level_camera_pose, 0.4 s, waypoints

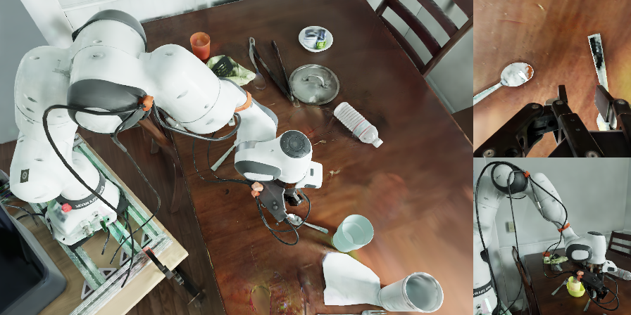R 144 1022 376, 3 100 2, -61 1 79, 36. Camera 1088, 0 90 44, 100 0 0
R536756344503600502439501579036

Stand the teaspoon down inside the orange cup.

R545756337513599500473504596036
